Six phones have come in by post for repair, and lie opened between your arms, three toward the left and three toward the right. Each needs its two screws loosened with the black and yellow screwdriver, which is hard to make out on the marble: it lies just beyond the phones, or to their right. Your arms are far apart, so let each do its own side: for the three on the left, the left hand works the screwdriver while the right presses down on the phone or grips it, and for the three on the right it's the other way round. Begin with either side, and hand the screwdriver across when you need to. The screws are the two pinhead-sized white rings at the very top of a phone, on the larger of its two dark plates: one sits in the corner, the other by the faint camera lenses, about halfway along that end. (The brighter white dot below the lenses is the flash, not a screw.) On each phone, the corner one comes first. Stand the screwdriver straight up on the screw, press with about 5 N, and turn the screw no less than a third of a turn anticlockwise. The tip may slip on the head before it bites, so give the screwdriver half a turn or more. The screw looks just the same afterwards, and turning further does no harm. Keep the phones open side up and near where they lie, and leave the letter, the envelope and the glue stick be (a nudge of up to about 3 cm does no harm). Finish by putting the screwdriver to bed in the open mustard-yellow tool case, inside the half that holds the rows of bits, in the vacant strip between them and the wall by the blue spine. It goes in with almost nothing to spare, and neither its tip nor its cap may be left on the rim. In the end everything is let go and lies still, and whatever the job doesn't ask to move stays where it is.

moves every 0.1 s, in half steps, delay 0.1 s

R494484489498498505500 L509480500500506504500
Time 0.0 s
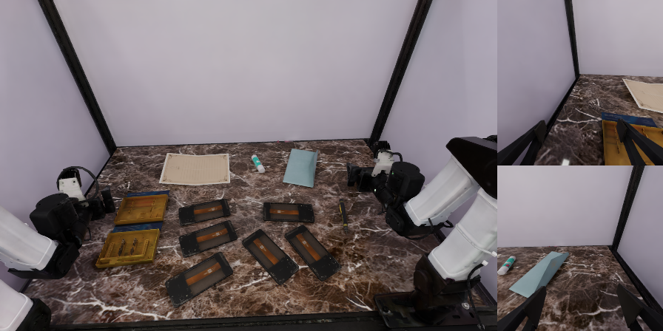C539 R587621400497512599600501503094 L384623376470516594595506529094

R490470480494496510500 L518460500501510511500
R482474465481494516500 L532456501491520518500
R473490453468492521500 L544458502484528526500
R466530448448492522500 L557480506473534530500
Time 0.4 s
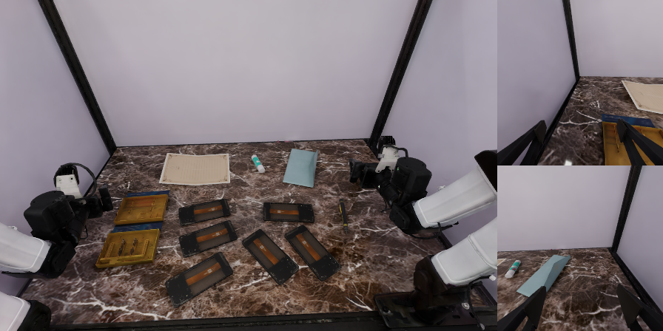C539 R586614397496511599600505504094 L385618375471515595596510527094

R463558447437492522500 L562494511467538533500
R464562449431494520460 L564502510463540533467
R468554447432496517460 L562500506464542535467
R470554443433500514471 L564496505467542533479
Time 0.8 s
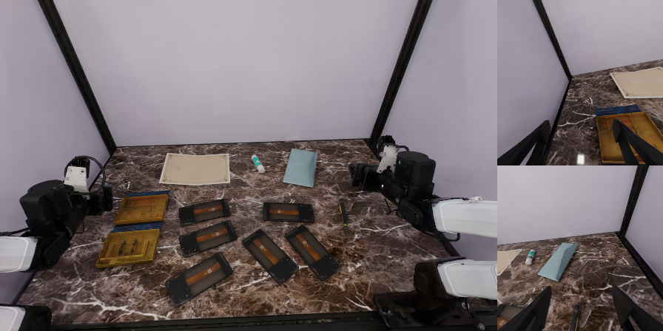C539 R581617389490532594599515506068 L392615375483524596596526510072

R470554439434502512495 L565492504469544532500
R471558436431504506500 L565504504466546531500
R477556433432508504500 L564510503464546530500
R482542435438512498500 L564510501466548529500
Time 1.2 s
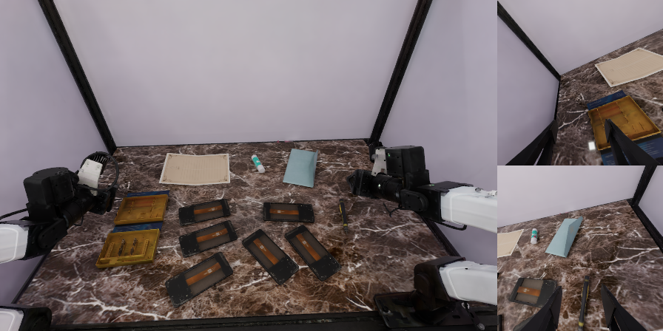C539 R575623381485558580598522503051 L399615376496537593591539488062

R485532436444514496500 L565508500469548527500
R486524435448516491500 L564504498473550525500
R490516438452518489500 L566498497474550525500
R491514439457518486500 L565488495478550523500
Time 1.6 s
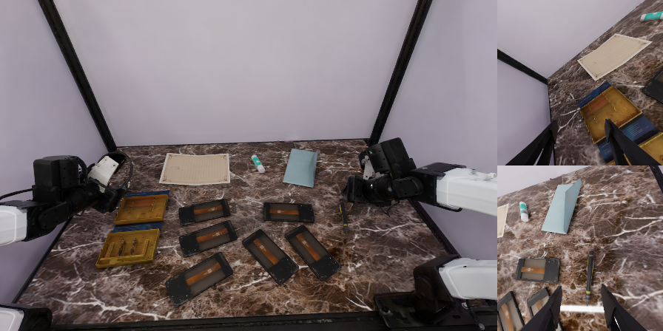C539 R570628372487578562598520496051 L407616376508551585581546464062

R495512442459520483500 L564482498481550519500
R498514449465520480500 L561484495484548517500
R500514457469520480500 L555488494485546515500
R507516469475518482500 L550488492486540512500
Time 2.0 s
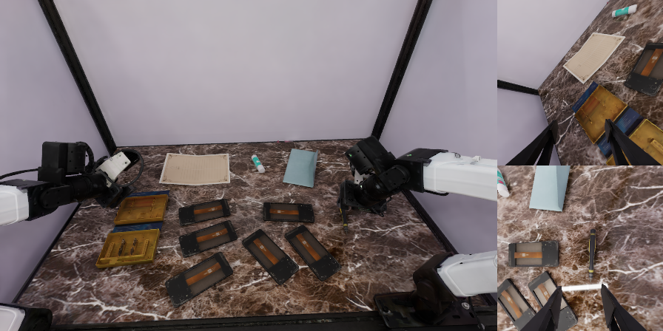C539 R566630365493588547599513490051 L413615377518559578569549447062

R510518479479516482500 L546486494489536510500
R509520495485514485500 L541484497492530506500
R507520505491512487500 L534486496496526505500
R506512508497508490500 L528486497496520502500
